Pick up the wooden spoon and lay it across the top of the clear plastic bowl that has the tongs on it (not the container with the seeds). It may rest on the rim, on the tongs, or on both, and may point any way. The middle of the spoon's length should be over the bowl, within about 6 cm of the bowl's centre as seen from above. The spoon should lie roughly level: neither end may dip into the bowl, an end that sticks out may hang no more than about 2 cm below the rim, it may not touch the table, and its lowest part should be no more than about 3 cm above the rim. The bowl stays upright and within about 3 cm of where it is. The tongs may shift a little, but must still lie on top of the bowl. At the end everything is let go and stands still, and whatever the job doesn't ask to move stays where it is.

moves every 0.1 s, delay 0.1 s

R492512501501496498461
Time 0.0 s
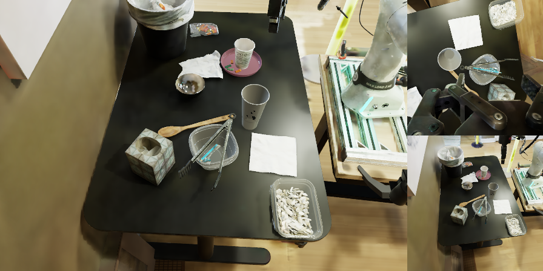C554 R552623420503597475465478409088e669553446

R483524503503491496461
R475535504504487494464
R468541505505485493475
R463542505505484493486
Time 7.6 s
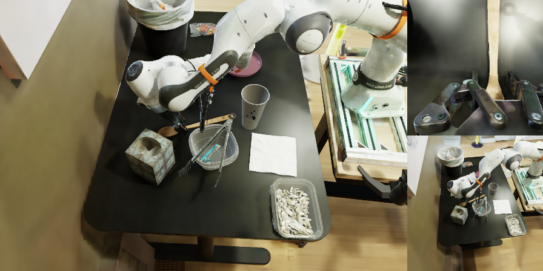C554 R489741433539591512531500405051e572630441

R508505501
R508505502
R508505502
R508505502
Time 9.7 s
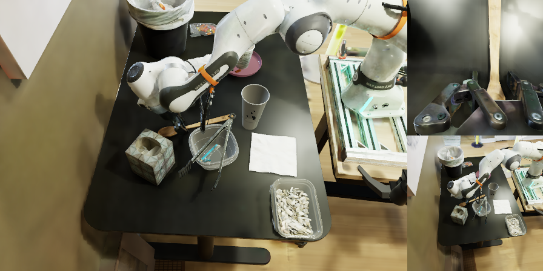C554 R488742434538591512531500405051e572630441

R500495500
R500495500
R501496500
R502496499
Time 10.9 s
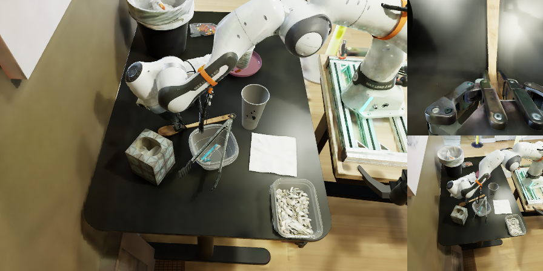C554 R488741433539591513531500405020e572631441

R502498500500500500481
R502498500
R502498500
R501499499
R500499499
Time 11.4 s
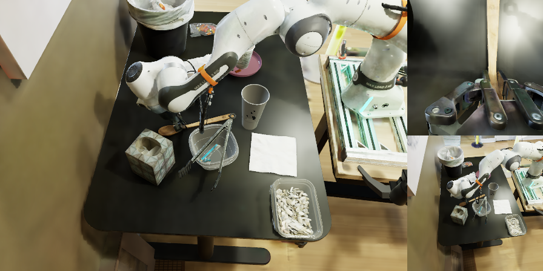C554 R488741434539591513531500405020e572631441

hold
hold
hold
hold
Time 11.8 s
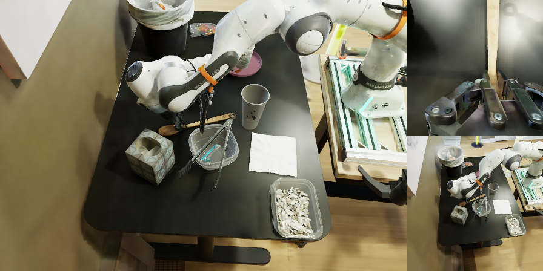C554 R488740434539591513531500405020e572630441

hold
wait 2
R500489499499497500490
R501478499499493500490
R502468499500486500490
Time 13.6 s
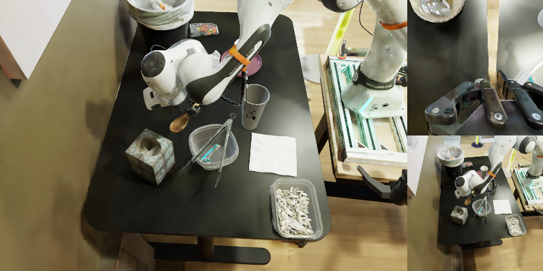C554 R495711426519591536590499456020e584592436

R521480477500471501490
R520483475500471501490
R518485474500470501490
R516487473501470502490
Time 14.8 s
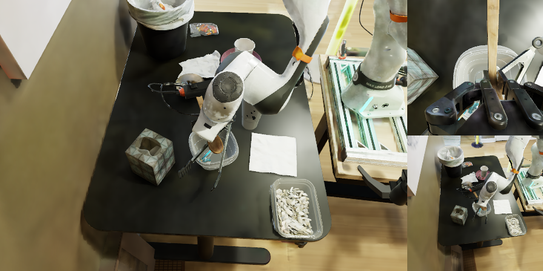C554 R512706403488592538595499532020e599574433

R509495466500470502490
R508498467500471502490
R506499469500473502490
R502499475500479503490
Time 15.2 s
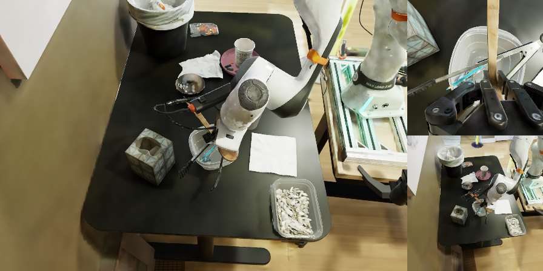C554 R517708395479592533583499556020e602572432

R498501480500484503490
R495502484500487503490
R493503486500489502490
R492504486500491502490
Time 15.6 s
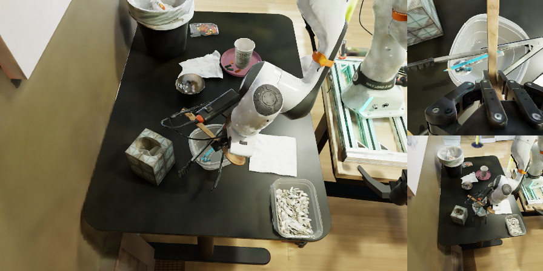C554 R520711392475592530574499567020e602572432

R490504486500492502490
R489503486499494503490
R488505487499495503490
R487507488499496502490
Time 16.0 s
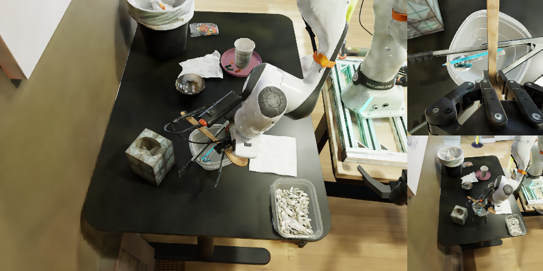C554 R521712391473592529572499570020e602572432

R487507489499497502490
R486505488499498502490
R485503488499498503490
R484501488499498503490
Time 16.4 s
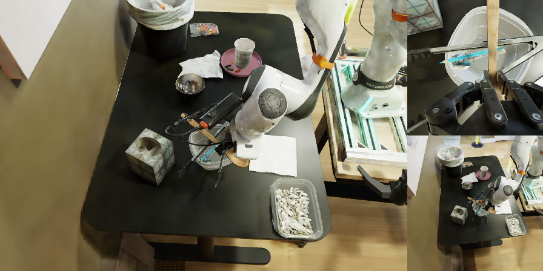C554 R522714391474592529571498570020e602572432

R484500488499498503490
R484499488499498503490
R484499488499498503490
R485500489499499503490
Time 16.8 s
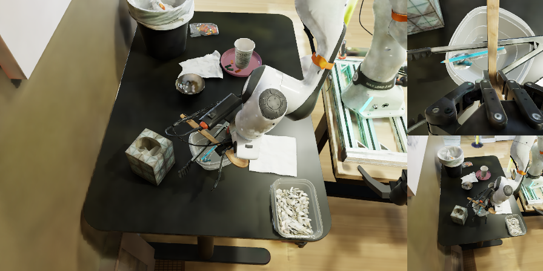C554 R520713390472592528570499572020e601573431

R489501491
R493502494
R497501497
hold
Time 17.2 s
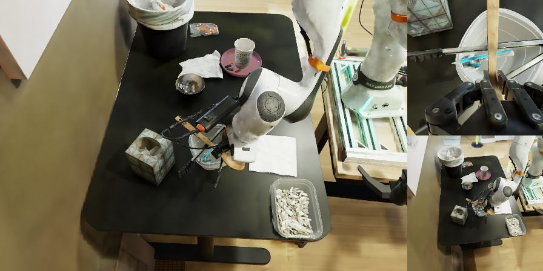C554 R517714388471592528570501572020e600574431

hold
R502498501
R502498502
R502498502
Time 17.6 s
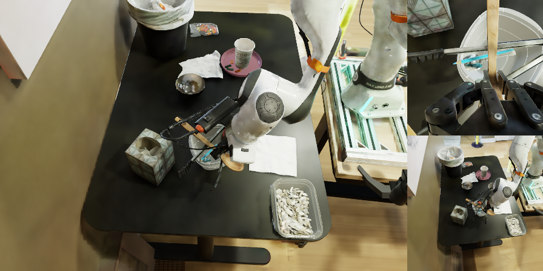C554 R517714388471592528570501571020e599574431

R502498502
R502498502
R502498502
R502498502
R502498502
R502498502
R502498502
R502498502
R502499502
R502499501
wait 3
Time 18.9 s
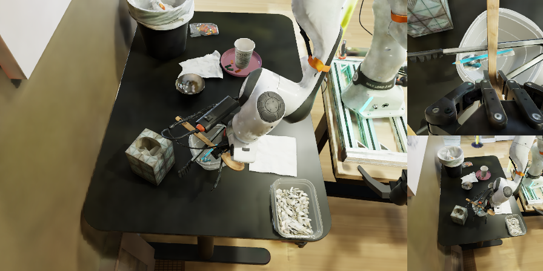C554 R518713388471591528570501572020e600574431

hold
R500500500500500500516
R500500500500500500516
R500500500500500500516
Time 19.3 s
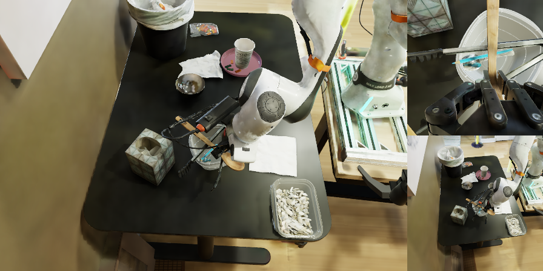C554 R518713388471591528570501572028e600574431

R500500500500500500507
hold
hold
hold
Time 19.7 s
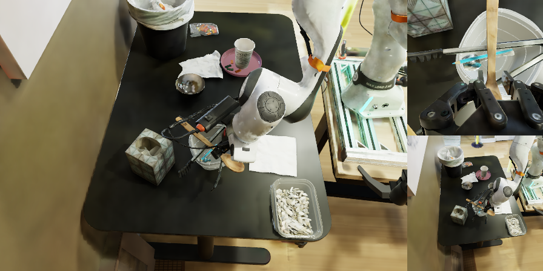C554 R518713388470591528570501572036e601573431

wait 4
R500488500
R500476500
R500454500500500500540
R502437501500500499540
R503428502500500498540
R505426503500499498540
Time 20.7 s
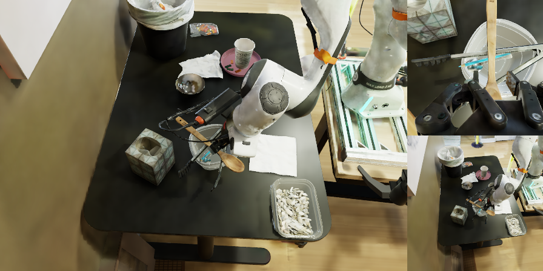C554 R516696388469591529571502570064e608568433

R506448503500498497531
R507472503499498497521
R507493502499498496511
R506504501498499496500
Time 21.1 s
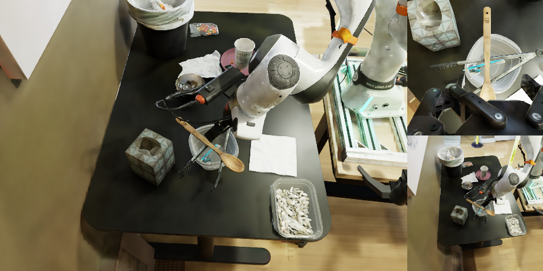C554 R517685389468590530571502571090e615563435

R504506499498499496500
R502504498498499496500
R500502497498498497500
R498501496
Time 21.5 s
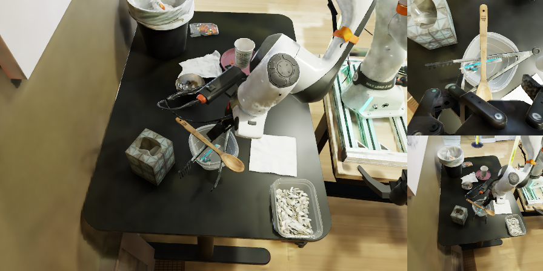C554 R518686389471591529571500571090e615562435

R497501496
R497500496
R497500496
R497500497
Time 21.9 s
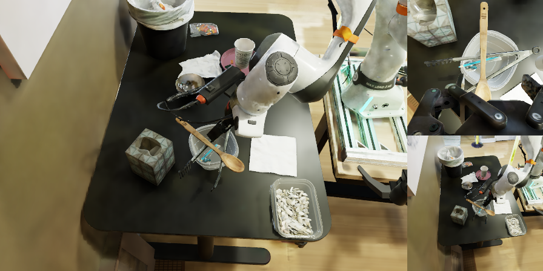C554 R518686389471591528570500572090e615562435

R497501498
R498501499
R498502499
R499502499
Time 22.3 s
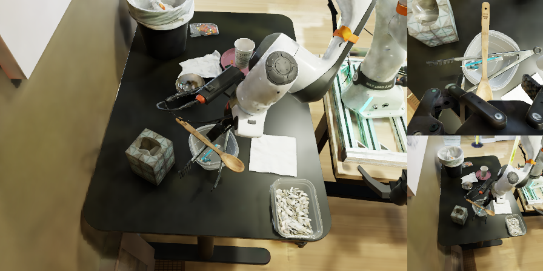C554 R518686388471592528570501572090e615562435

hold
hold
hold
hold
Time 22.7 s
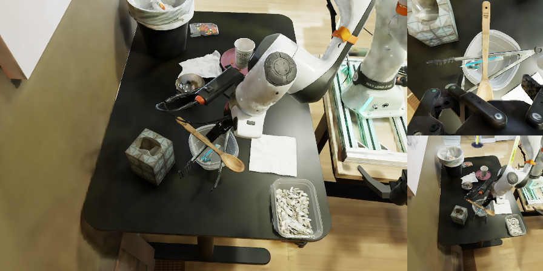C554 R518686388471592528570501572090e615563435

hold
hold
hold
hold
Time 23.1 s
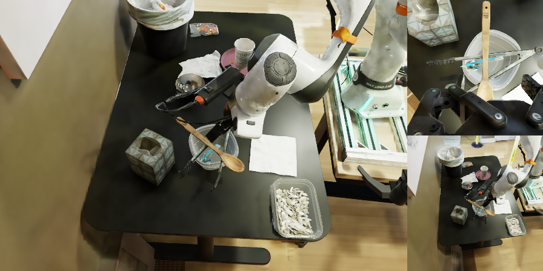C554 R518686388471592528570501572090e614563435

hold
hold
hold
hold
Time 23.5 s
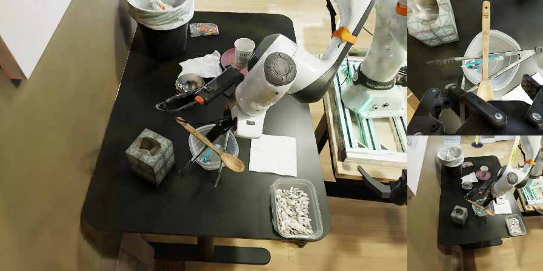C554 R518686388471592528570501572090e614563435

hold
hold
hold
hold
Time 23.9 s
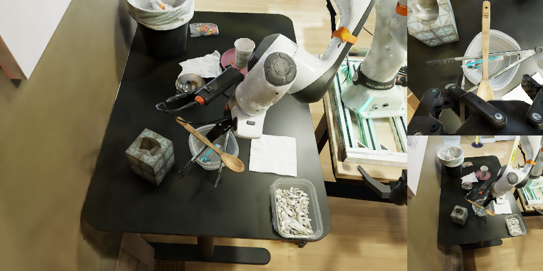C554 R518686388471592528570501572090e614563435

done
